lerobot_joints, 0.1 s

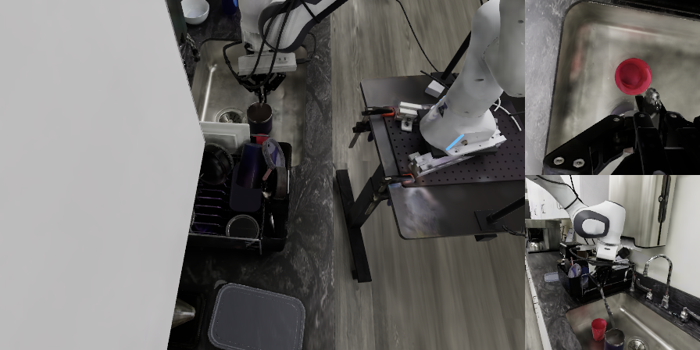R joints 0 16 -12 -121 19 132 64, 554 -71 153, -2 20 -98, 100 1 -2, 9. Camera 598 572 926, -3 -46 -89, -100 7 0
{"j1.pos": 0.2, "j2.pos": 15.8, "j3.pos": -11.6, "j4.pos": -121.3, "j5.pos": 19.2, "j6.pos": 131.9, "j7.pos": 64.0, "grip.pos": 11}

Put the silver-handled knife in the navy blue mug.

{"j1.pos": -0.4, "j2.pos": 19.2, "j3.pos": -11.3, "j4.pos": -121.1, "j5.pos": 20.7, "j6.pos": 134.6, "j7.pos": 62.0, "grip.pos": 0}
